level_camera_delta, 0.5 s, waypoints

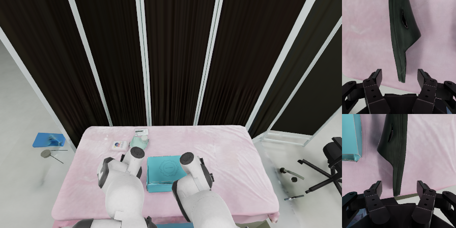R 216 996 425, 39 92 3, 92 -40 8, 60. L -262 997 439, -39 92 -1, 92 39 1, 60. Camera 1165, 2 71 70, 100 -2 0

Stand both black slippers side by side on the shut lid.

R545608503500498501500 L457606503500500501499
